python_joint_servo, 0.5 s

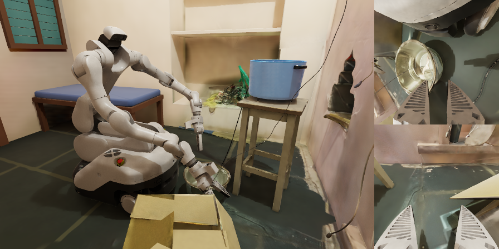R joints -29 -3 -22 -53 27 -24 -26, 691 -177 196, 71 -12 -70, -14 -99 3, 118. L joints 39 67 37 -88 48 -42 -27, 438 262 245, 25 -43 -87, -43 75 -50, 50. Camera 790 -981 899, -32 88 -34, 94 34 0
right.servo_j([-0.501, -0.044, -0.378, -0.932, 0.474, -0.418, -0.452])
right.gripper.move(0.118)
left.servo_j([0.679, 1.166, 0.647, -1.531, 0.832, -0.732, -0.470])
left.gripper.move(0.050)

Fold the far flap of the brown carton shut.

right.servo_j([-0.376, -0.003, -0.400, -0.668, 0.444, -0.293, -0.389])
right.gripper.move(0.120)
left.servo_j([0.665, 1.127, 0.662, -1.506, 0.859, -0.726, -0.471])
left.gripper.move(0.058)
